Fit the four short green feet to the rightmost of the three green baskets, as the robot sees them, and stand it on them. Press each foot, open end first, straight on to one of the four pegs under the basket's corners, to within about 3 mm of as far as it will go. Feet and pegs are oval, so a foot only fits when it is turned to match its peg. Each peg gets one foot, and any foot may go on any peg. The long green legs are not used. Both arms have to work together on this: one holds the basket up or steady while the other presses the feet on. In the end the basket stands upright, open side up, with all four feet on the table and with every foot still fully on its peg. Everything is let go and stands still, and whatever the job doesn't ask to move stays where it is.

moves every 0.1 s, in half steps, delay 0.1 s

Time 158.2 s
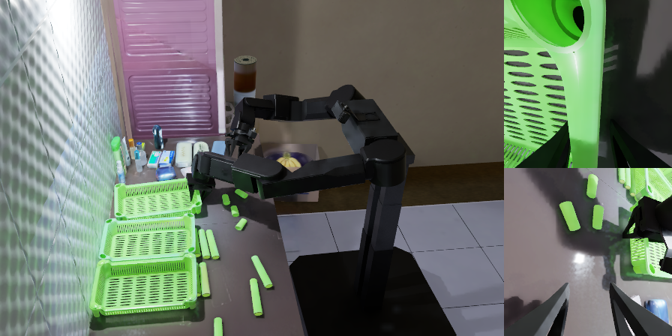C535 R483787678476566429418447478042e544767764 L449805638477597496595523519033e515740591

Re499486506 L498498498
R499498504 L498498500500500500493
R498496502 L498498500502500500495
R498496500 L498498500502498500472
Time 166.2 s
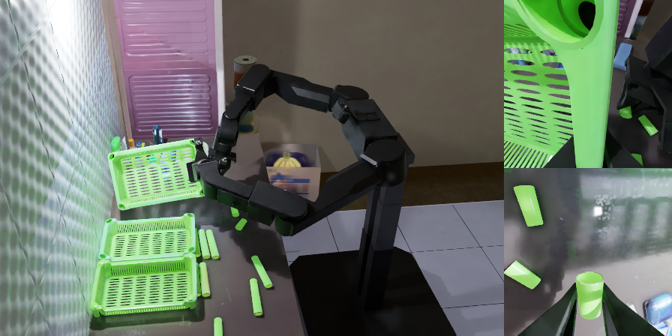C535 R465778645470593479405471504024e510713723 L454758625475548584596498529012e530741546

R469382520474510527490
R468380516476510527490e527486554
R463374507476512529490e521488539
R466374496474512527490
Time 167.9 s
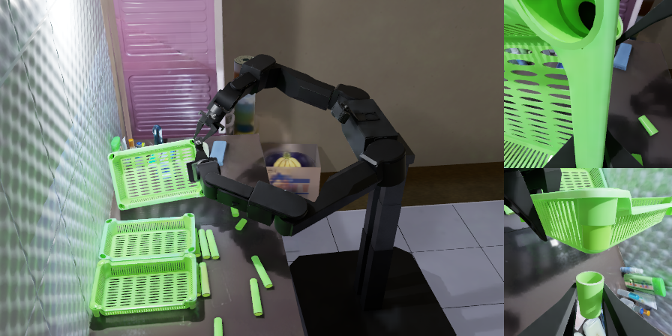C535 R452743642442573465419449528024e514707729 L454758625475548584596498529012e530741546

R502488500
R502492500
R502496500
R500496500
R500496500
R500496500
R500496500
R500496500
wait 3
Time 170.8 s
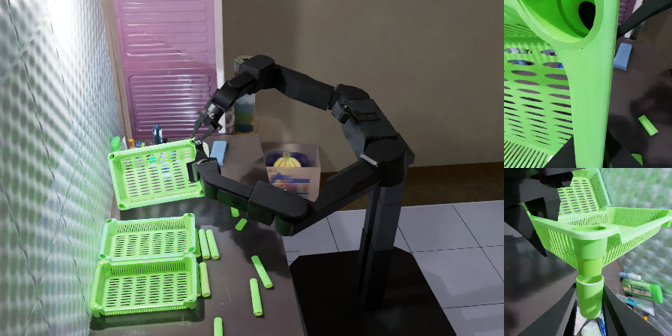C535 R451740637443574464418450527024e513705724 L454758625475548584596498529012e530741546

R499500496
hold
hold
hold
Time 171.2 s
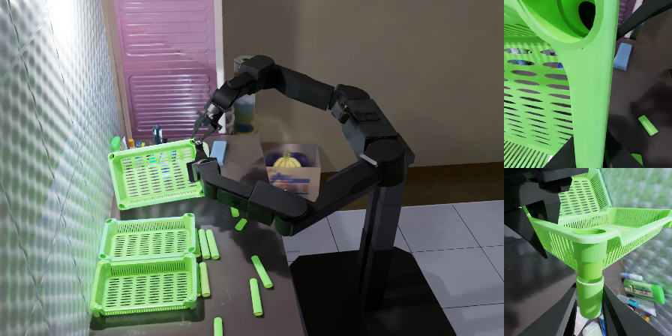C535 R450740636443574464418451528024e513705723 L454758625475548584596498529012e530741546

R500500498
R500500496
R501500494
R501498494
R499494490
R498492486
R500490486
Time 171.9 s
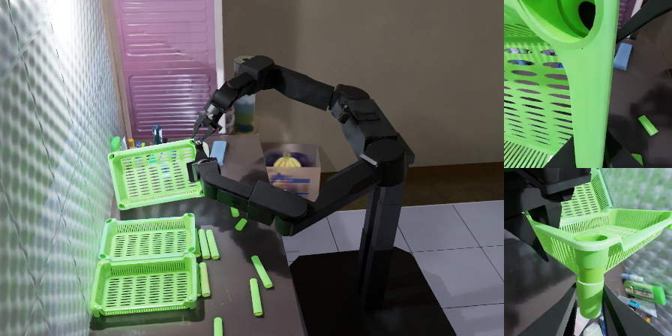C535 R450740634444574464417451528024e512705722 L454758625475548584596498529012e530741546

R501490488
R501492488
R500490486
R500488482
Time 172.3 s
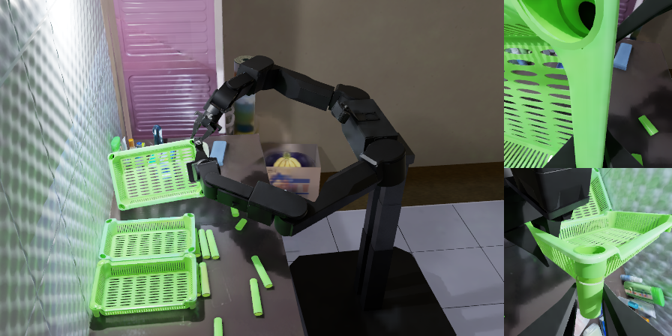C535 R450739633444575465418451528024e512704720 L454758625475548584595497530012e530741546

R504490484
R503490488 L501500504
R505492491 L501500504
R505492491 L501502504
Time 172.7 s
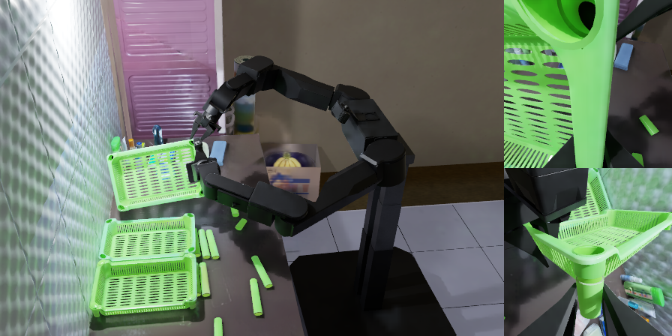C535 R450738632443575465418451528024e512704719 L454757624474548584595497531012e530741546

R505492491
R505492491
R505492491
R505492493
R505494493
R505494493
R505496495
R503496494
R503496494
R503496494
R502496496
R502498496
R502498496
R502498496
R502498496
R502498496
R502498496
R502498496
R502498496
R503494490
R504492486498496500490
R504488480
R504488480 L503502504
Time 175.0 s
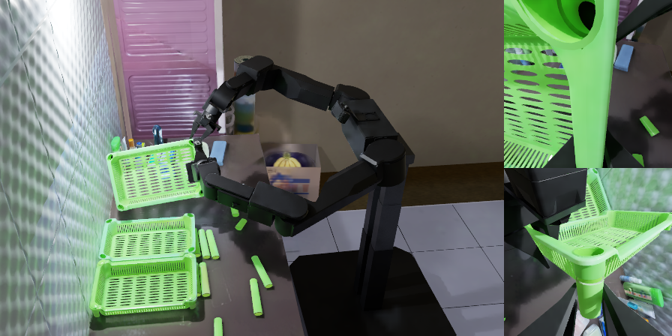C535 R449738631444575465417451528024e512704718 L454757623474547584595497531012e530741546

R506490483 L503502506
R508492487 L505502509
R507494493 L505502511
R504496497 L503502510
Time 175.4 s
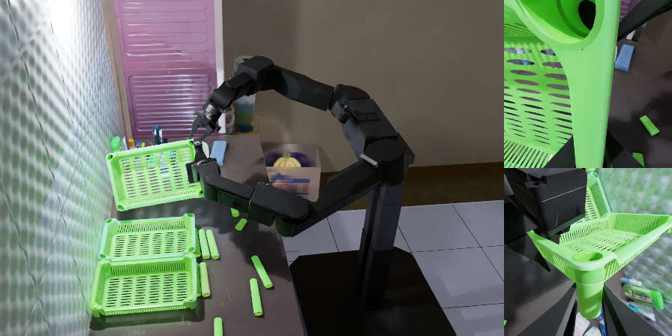C535 R450737629444575464417451528024e511703717 L454757623474547584595498531012e530741545

R504496497 L505502511
R504496497 L503502510
R504496497 L505502511
R504496497 L503502510
R504496497 L505502511
R504496497 L503502510
R504496497 L505502511
R504496497 L503502508
R504496497 L505502511
R504498502 L503502508
R505502509 L505502511
R505502509500498500518 L503502510
R505502509500498500518 L503502508
R503502508500498500516 L503502508
R494514519 L500492502
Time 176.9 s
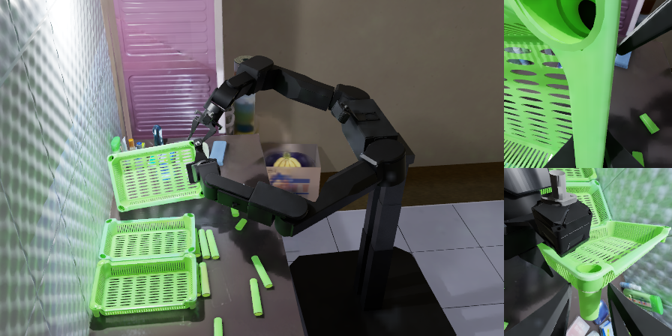C535 R452734627444573460417450526039e512703717 L455759625476550583596497529012e530741546

R489526525504506497500 L497488492
R489520523502504496500 L495490489
R492518519 L497492490
R499508526 L497494494
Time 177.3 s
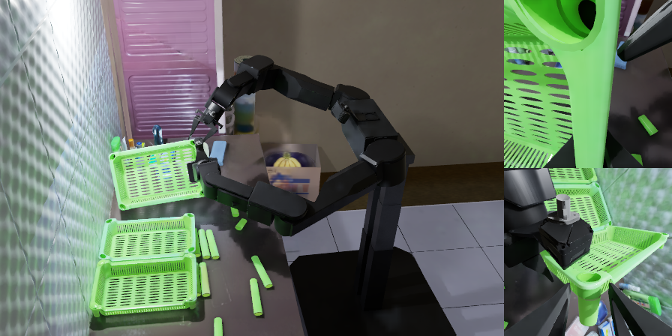C535 R451735627444573461417451526040e512703718 L455758626476549584596497529012e529741547

R506494529 L497496494
R521476529 L497496494
R529464528 L497498494
R539470523499496504500 L496488498498494498490
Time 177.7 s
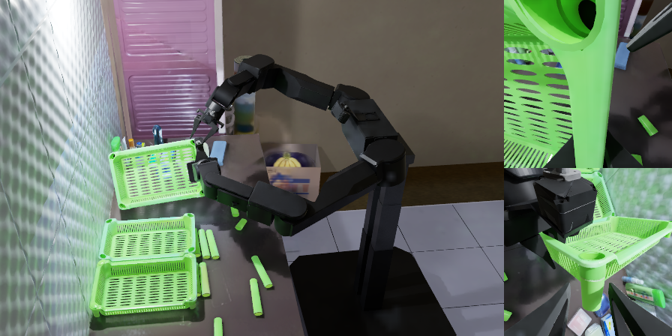C535 R454736633446576463416453526040e513703722 L455758626476549584596497529012e529741546

R547480514499492504500 L496478503499490494490
R557516499504488501500 L502462512499490494490
R558536489504486501500 L504452519499490494490
R558548485506486501500e492530513 L505450521499490496490
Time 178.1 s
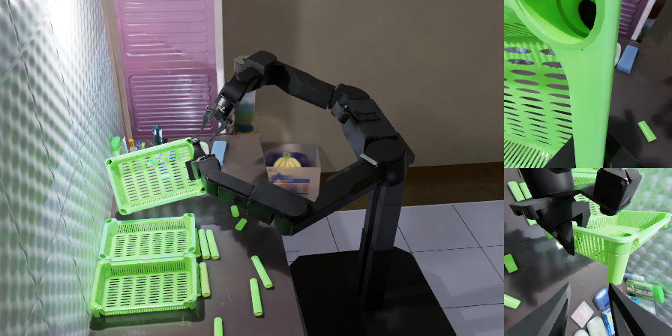C535 R463736634447575461415451521040e515704727 L453754627471551581592491539012e530739546

R550562488506488497500e487538506 L503456521497488494490
R546566484505486495500 L507456521499490492490
R540554485506488499500 L507454523499492494490
R534556484508490499500 L507454525499492492490
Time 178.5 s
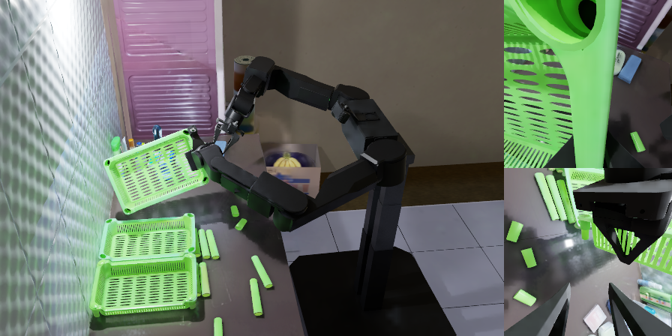C535 R472748632452578460413453513040e513709727 L452747628466554577586485549012e529735546

R535568482510490497500 L505454527501490492490
R533570480509490495500 L506454529501492494490
R536570472511488495500e479538473 L512452536501494492490
R532568470513488496500e478540467 L509448541503494490490e487482525
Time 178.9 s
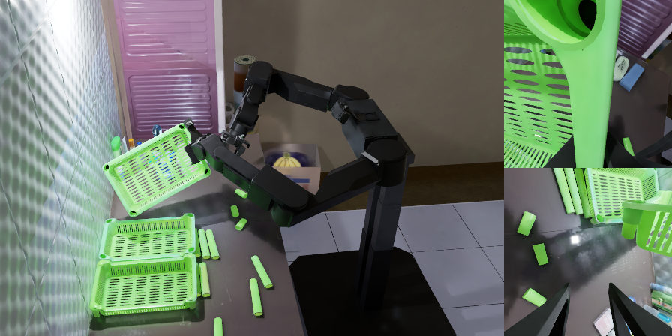C535 R477761630456582464411455506040e511714725 L451741628461556573578478559012e529732547

R530562472509490493500 L511452540503496492490e487486525
R524558473511490493500 L509452539505494491490
R519564476513490492500 L510452535504492486490
R513554479511494493500 L508456531503496492490
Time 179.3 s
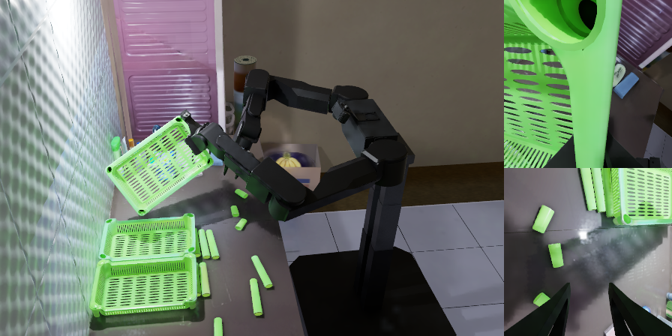C535 R483773626464587467408460496040e508719719 L450734631461559571569468565012e528729550

R502554484513498490500 L510454534503496490490
R498552486516496488500 L506458529504490482490
R498554482518498484500 L504454531506490483490
R498554486521500480500 L506452531508490483490
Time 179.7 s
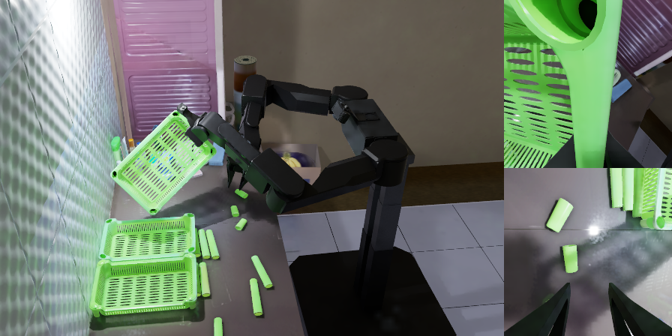C535 R485784624473593476405470489040e505722713 L451727634462560570560459569012e526724553

R491528489511500489500 L501470520503494488490
R487522490511502489500 L500474516504496486490
R493524495516502484500 L498474516506492481490
R489520489514502488500 L500474518503494488490
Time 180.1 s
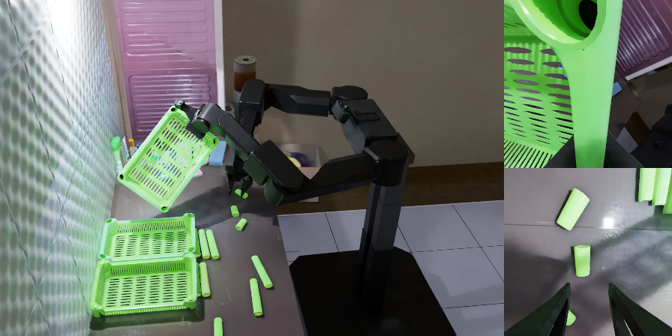C535 R486789623484598486403482485040e504723706 L451723635464562569549449571012e526721556

R491518489512502487500e498482453 L503474521503496488490
R493518495514502486500e500476454 L502476518506494485490
R482514498517502490500 L500476518506494485490
R483498492507504495500 L502480516503498490490
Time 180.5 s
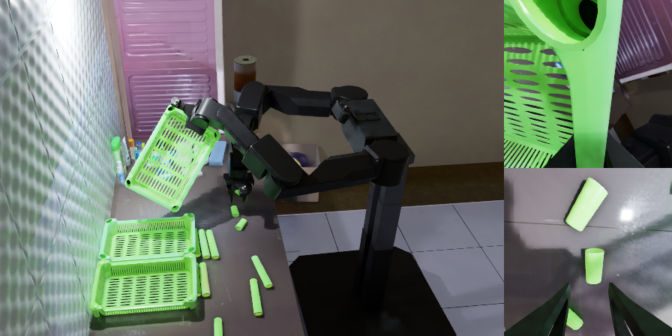C535 R487794623495600495402495483040e504722699 L451720637467563570540442571012e525718558

R485502494504504497500 L502482516503500490490
R490508497507502495500e504476468 L502482514504498484490
R491512493507502495500e505474458 L500478516504496484490
R487502494508500501500 L500478518503498490490
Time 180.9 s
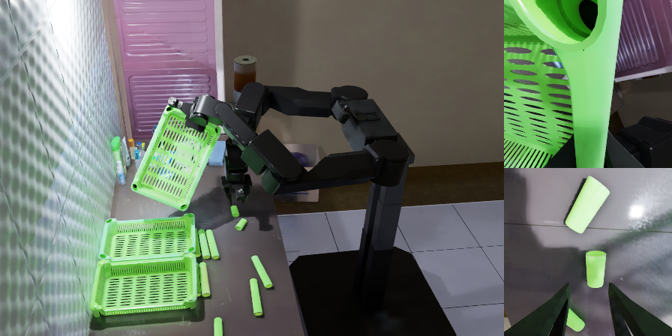C535 R487797623500600500401500484040e504721695 L451718637471565570532437571012e524716561

R487494492 L502484516
R489494495 L502492512
R491494495 L502494512
R493494495 L502494512
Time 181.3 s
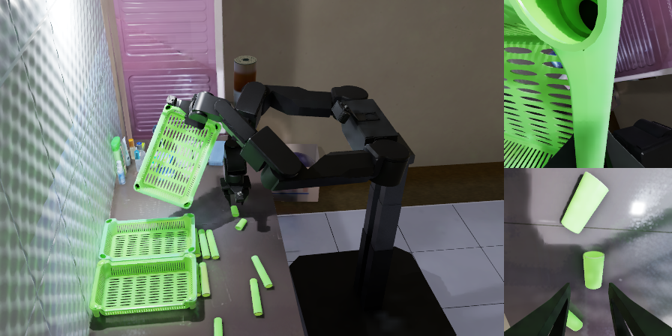C535 R486797623501600500401501485040e504720692 L451717637471564571531436571012e524714562

R493494493 L502494512
R495494495 L503494510
R497494496 L503496508
R498496500
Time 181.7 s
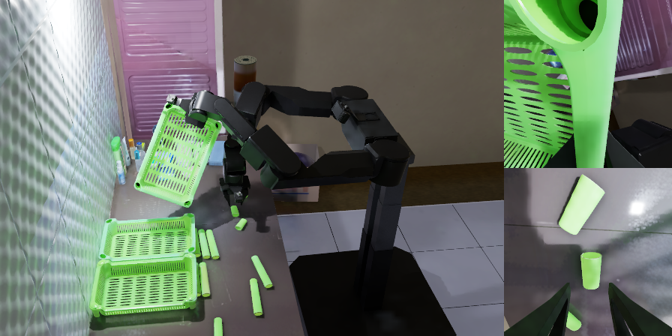C535 R485797622500600500401500485040e504719692 L451716639472564571531436570012e524714563

hold
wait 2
R498518500
R494538501500498500500
R496548501
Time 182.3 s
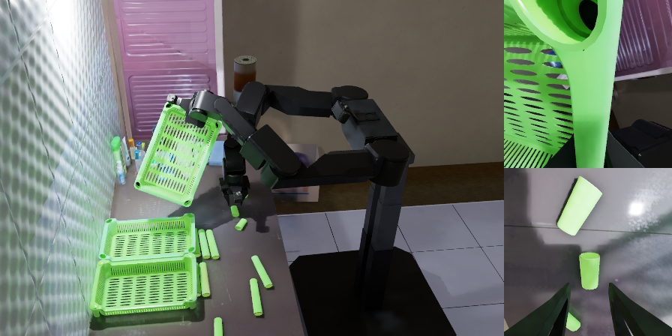C535 R484798622499600499401499484040e504720691 L452716639472564571531436570012e524714563

R499556504
R504546502
R500532502
R500518502e501502490
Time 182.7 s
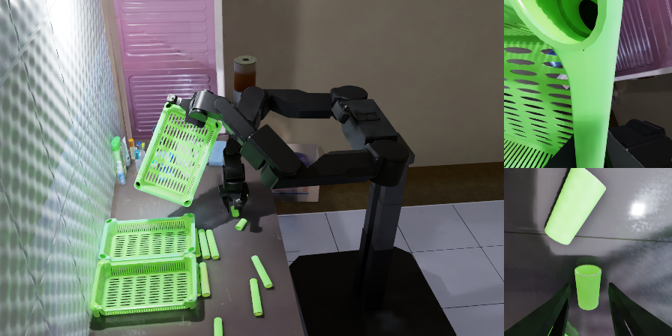C535 R484805622500600500401500484040e503724690 L452716639472564571531436570012e524714563

R500512502e501496492
R499508504502498500496
R502506502
R499506504502500500494
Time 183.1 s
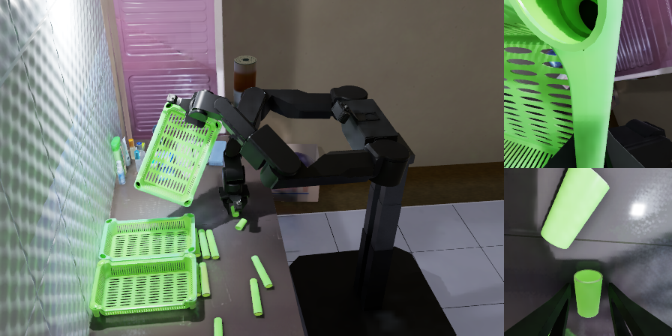C535 R485806622500600500401500483036e503724689 L452716639472564571531436570012e524714563

R499506504
R500506502500500500495
R498504502
R500504502500500500468
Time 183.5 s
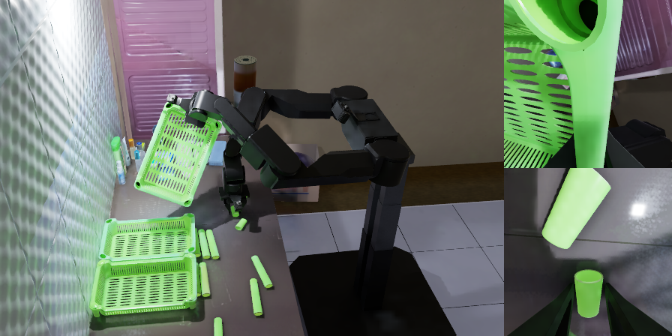C535 R485806622500600500401500483031e503724689 L452716639472564571531436570012e524714563

R498504502502502500469
R500504502502500500477
R500504502500500500477
R499480504500500500477
R497458508
R495432511492504513490
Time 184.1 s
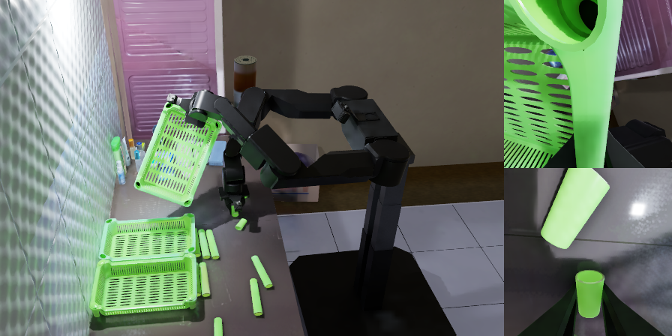C535 R485806622501600501401501484024e504722691 L452716639472564571531436570012e524714563

R488412513482506528490
R495406526482502534490
R505412523482502534490
R512416520482500534490
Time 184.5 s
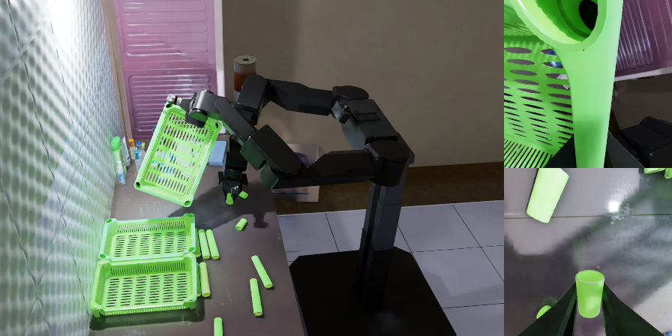C535 R479791627477597493403476494024e506713700 L452716639472564571531436570012e524714563

R513416522480498532490
R509414525480498534490e520476579
R504414529480500534490e520482577
R508416529480500532490
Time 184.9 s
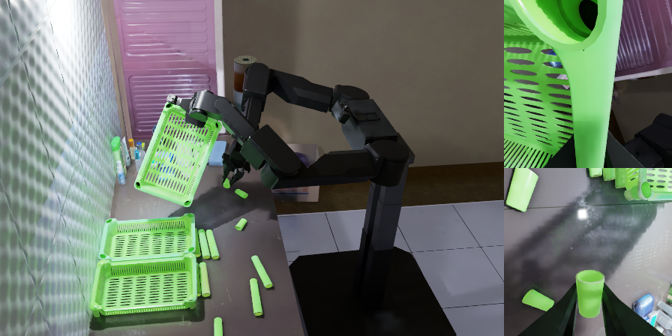C535 R476778632454587483411454502024e509708713 L452716639472564571531436570012e524714563

R504412531482500534490
R502408531479500536490
R502410533479500536490
R504412535480500534490
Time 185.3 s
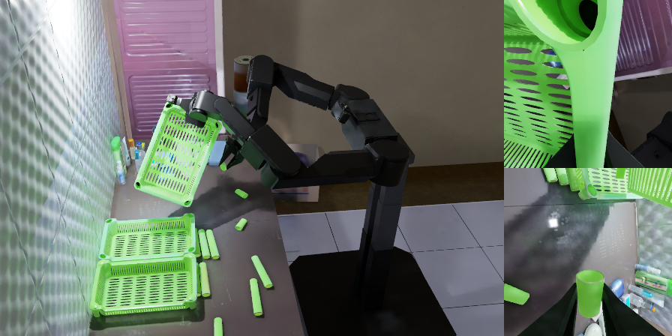C535 R473764639433570476426434512024e513705724 L452716639472564571531436570012e524714563

R502410534479500536490e526502566
R502406534479502536490e526506564
R502410534478502533490
R502412529480500534490
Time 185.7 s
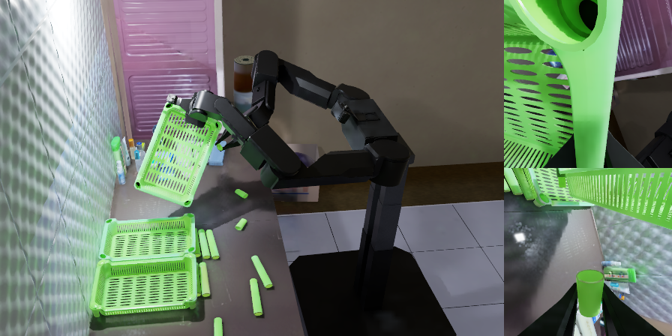C535 R469747646417547471446419524024e518705734 L452716639472564571531436570012e524714563

R500406528480500534490
R503408510482500528490
R506412499487500523490
R511432479492496515490e500494498
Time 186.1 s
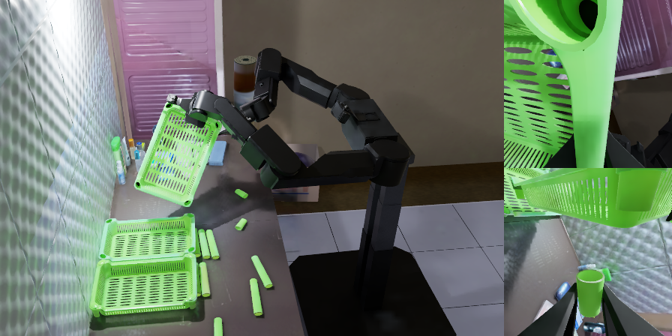C535 R467734650409529469461414534024e520705739 L452716639472564571531436570012e524714563

R511450473495496507490e495496489
R511466475496496503490
R508484485
R505484495
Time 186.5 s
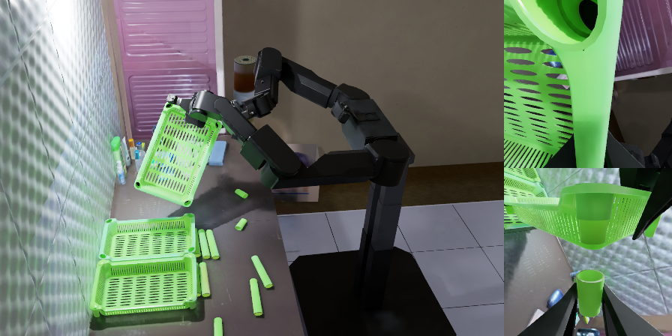C535 R468729647409526468463414535024e520704738 L452716639472564571531436570012e524714563

R505484495
R504484497
R505484495
R504488497
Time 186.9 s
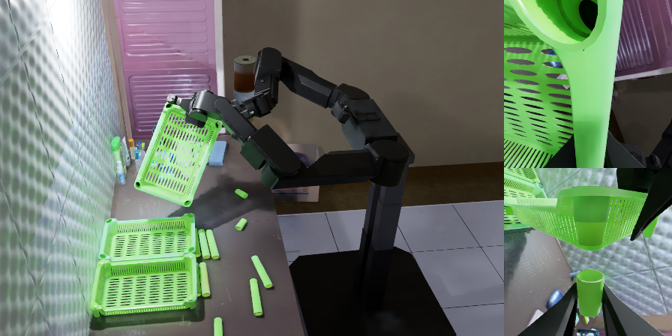C535 R468728647409525468464414535024e520704738 L452716639472564571531436570012e524714563

R504492497
R504496499
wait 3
R499502494
R493504491
R492502485502498498490
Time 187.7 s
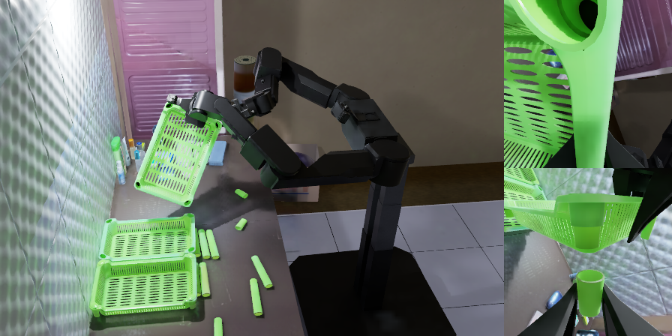C535 R469727645409525467464414535024e520704737 L452716639472564571531436570012e524714563

R488500486
R489496493
R493494493
R495492491
